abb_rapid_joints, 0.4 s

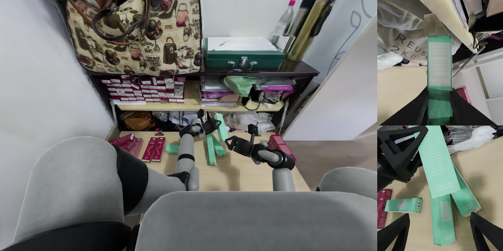R joints 32 9 11 -141 42 63 2, 462 -155 181, 73 37 -58, 1 -85 -53, 69. L joints 3 -24 2 -77 16 44 -32, 616 -114 171, 57 -80 -20, -26 -41 87, 18. Torso joints 11. Base. Camera 65 61 718, 70 0 -72, 0 -100 0
T_ROB_R: MoveAbsJ [31.9,9.3,11.5,-140.6,41.8,63.5,2.3], vmax, fine, tool0;
T_ROB_R: g_MoveTo 68.8;
T_ROB_L: MoveAbsJ [3.0,-23.7,1.9,-77.3,16.1,43.9,-31.6], vmax, fine, tool0;
T_ROB_L: g_MoveTo 18.0;
Set_torso [10.9];
Set_base [0.0,0.0,0.0];

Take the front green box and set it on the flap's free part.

T_ROB_R: MoveAbsJ [28.1,13.3,8.5,-136.3,37.9,59.1,-2.3], vmax, fine, tool0;
T_ROB_R: g_MoveTo 69.9;
T_ROB_L: MoveAbsJ [3.0,-23.8,1.9,-77.4,16.1,43.9,-31.6], vmax, fine, tool0;
T_ROB_L: g_MoveTo 11.8;
